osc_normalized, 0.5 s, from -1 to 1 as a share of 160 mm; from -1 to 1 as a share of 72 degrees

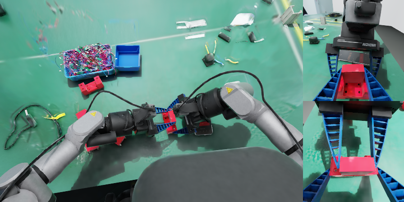R 312 -76 38, -10 68 -72, 99 15 1, 90. L 314 -62 84, 11 -96 -24, -98 -14 11, 45. Camera 141 25 873, 30 -3 -95, -10 -99 0

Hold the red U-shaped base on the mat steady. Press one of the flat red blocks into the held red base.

[0.003, 0.002, 0.000, 0.000, 0.000, 0.000, 0.04, -0.033, -0.004, -0.068, 0.011, -0.080, 0.002, 1.00]
